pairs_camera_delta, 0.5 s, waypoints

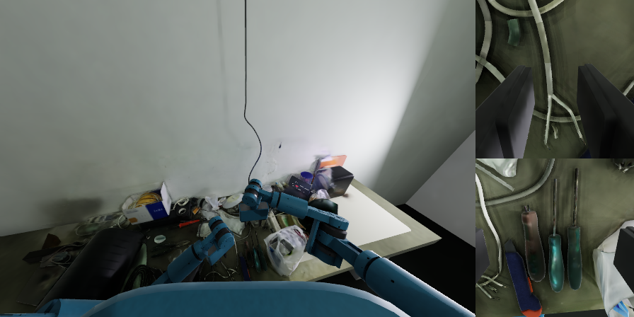R 82 360 732, 2 83 55, 99 -7 7, 72. L -80 511 688, 3 85 53, 74 -37 56, 24. Base. Camera 867, -3 -85 -53

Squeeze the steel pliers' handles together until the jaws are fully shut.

R: position x=+0 y=+0 z=+0 grip=+1 | L: position x=-2 y=+47 z=+25 rotation rx=-0.1 ry=-2.0 rz=-1.2 grip=-6 | base forward=+0 left=+0 turn_left=+0.0
